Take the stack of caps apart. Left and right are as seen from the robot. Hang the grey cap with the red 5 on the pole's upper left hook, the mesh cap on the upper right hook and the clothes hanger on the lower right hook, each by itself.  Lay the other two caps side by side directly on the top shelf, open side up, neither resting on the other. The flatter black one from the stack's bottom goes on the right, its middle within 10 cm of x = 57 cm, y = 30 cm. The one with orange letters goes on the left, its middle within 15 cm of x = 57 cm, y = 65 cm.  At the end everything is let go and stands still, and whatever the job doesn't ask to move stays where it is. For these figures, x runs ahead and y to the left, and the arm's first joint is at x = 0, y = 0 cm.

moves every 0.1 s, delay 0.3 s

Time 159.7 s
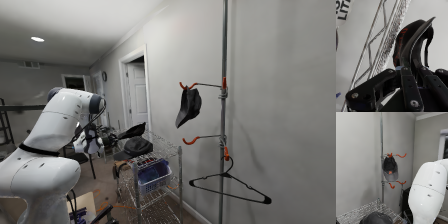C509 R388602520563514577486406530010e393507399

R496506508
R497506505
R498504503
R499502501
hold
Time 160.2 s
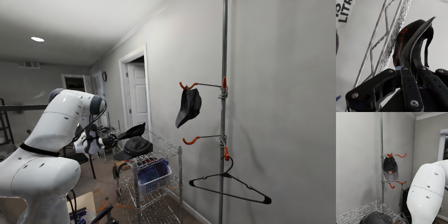C509 R387603522562515577486405529010e393508400

hold
R500499499501500501518
R500499498500500500518
R500499498500500500517
R501499498500500500507
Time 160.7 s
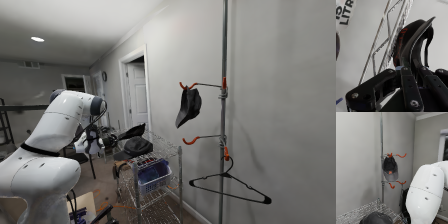C509 R387604523561515578487405529010e393509401

R501499498
R501499498
R501499498
R500499498
R500499498
R500499498
R500499498
R493498489
R487496481
R483495476
R487495479
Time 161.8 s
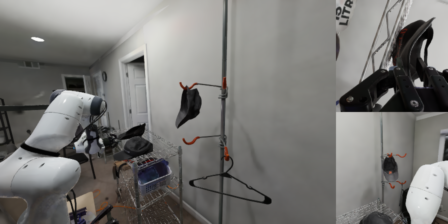C509 R387604523561515578487405528027e392509400

R491494479
R494495481500504500500
R496496481500504500500
R496496483500504500500
R496496484500504499500
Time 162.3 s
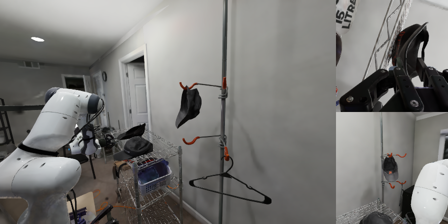C509 R381603517559515579486405528027e390506398

R497496485500504499500
R497496485500503499500
R496497485500503500500
R498497487500503500500
R500497490500504500500
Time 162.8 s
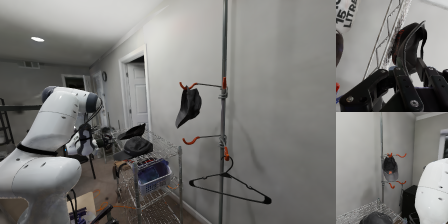C509 R378602514559515579486405528027e389505396

R502497492500504500500
R503497493500504499500
R503498493500504499500
R502498494500503499500
R501499495
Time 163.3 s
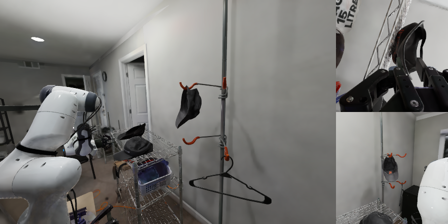C509 R377602512559515579487405528027e389504396

R500499497
hold
hold
hold
hold
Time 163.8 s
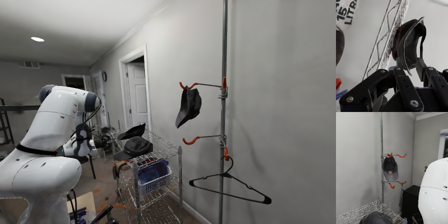C509 R377602511561515578487405528027e388504396

R502504486502505500500
R504508471505510500500
R503512460508513501500
R500515454510514500500
R500516453512514500500
R502516453512514500500
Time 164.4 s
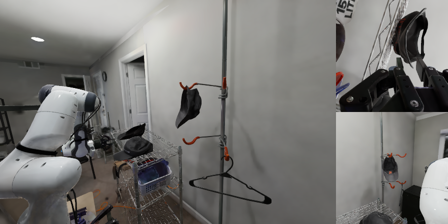C509 R380602506566513574488405527027e387504396

R501513469510509500500
R503512470510509500500
R506510468511511500500
R508510461513513499500
R509511457513513498504
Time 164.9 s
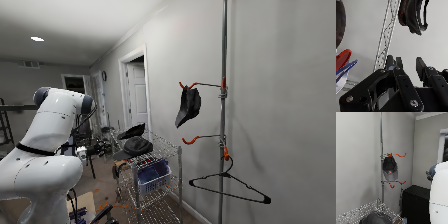C509 R381605487578503562490402517027e381508397

R509512456514513497500
R510512460513512496500
R508510472511509497500
R508509478510507497514
R508507483509506497514
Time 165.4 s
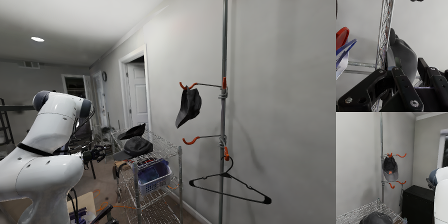C509 R386606470588492547488401506031e377512400

R507506485508506497511
R505506488508505498500
R503506490507504498500
R502506493507504498500
R502507494506503498500
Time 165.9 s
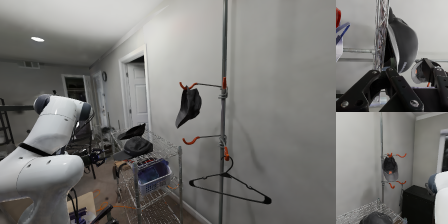C509 R390607461591485539483401500045e375515402

R501507495506503499500
R501507495506503499500
R501507496506503499500
R499506499505502499500
R498507501505501499500
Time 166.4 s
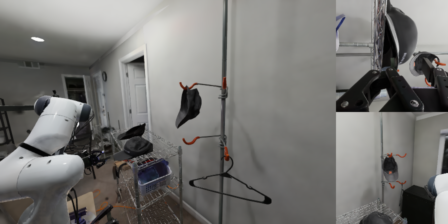C509 R392607457592481535481402497045e374517402

R497506503504501500500
R497506504504501500500
R497506504504501500500
R497506504504500500500
R498506503
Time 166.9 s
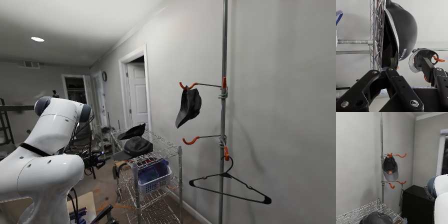C509 R392607456592480533480402496045e373518403

R498505502
R499503501
hold
hold
hold
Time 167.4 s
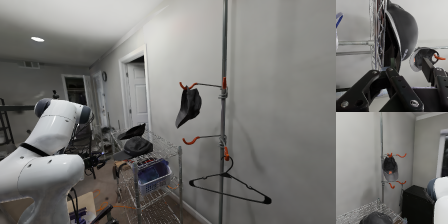C509 R391609457592479533480402493045e372520404

R501498500
hold
R509496504499498500500
R516494507499496500500
R517493507499496500500
R519493509499494501500
R519494510499494502500
R518495510499494502500
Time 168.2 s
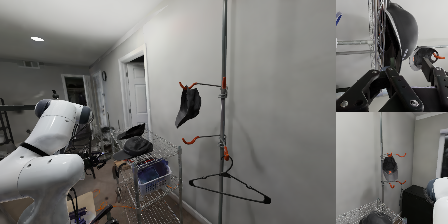C509 R393608457592477532479403492045e373520404

R516496510498494503500
R512498508498494503500
R511498508498495503500
R510498508498495503500
R511498508498496503500
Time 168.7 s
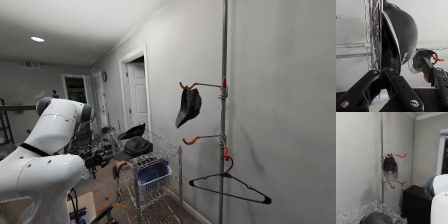C509 R398606459591476534478403491045e375518403

R512498509498496503500
R510499508498496502500
R508500507498496502500
R506501506497496502500
R504501506497496503500
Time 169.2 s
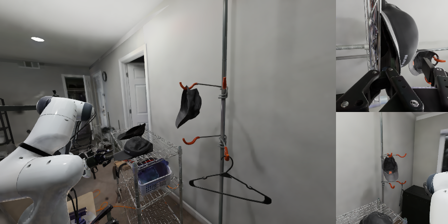C509 R401605460591476534478403491045e376516403

R504501506497496503500
R504501506497496503500
R504500504498497502500
R502499502498498501500
hold
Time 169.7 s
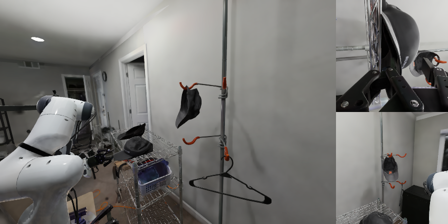C509 R401605461591478536480403491045e377515402

R498500501
R497501500
R498501500
hold
hold
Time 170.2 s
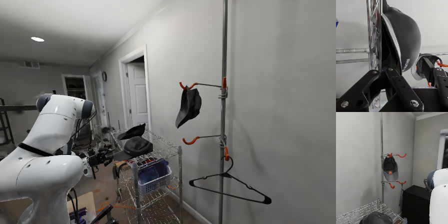C509 R402605461590479538481402492045e378513401

hold
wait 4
R500498500500500500480
R500495500500500500480
R500492500500500500463
R500489500500500500473
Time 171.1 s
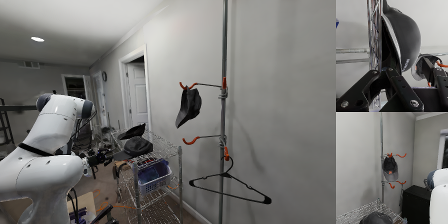C509 R402605461590479538481402492042e378513401

R499489500500500500479
R499490500500500500488
R500492499500500499494
R501494499500500499494
R501495498500500499494
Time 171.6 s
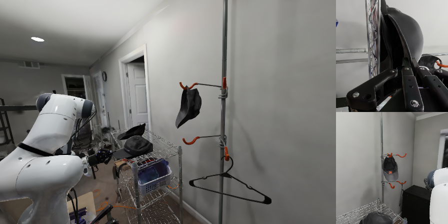C509 R402603462590480538481402492007e378513401

R501495498
R501495498
R501495498
R501496499
R501497499
hold
